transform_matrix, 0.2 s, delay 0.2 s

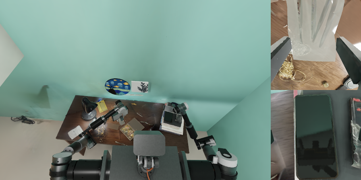R 524 -290 190, 49 -14 -86, -29 -96 0, 82. L 482 172 76, 0 0 -100, -53 85 0, 45. Camera -102 60 1281, 62 -2 -79, 0 -100 3
right matrix: 0.826 -0.286 0.485 0.524 -0.247 -0.958 -0.145 -0.290 0.506 0.000 -0.862 0.190; gripper: 0.082
left matrix: -0.848 -0.530 0.003 0.482 -0.530 0.848 0.002 0.172 -0.004 0.000 -1.000 0.076; gripper: 0.045

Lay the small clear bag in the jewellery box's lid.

right matrix: 0.826 -0.287 0.486 0.524 -0.247 -0.958 -0.145 -0.290 0.507 0.000 -0.862 0.190
left matrix: -0.760 -0.649 0.008 0.471 -0.649 0.760 -0.004 0.083 -0.003 -0.008 -1.000 0.102; gripper: 0.038
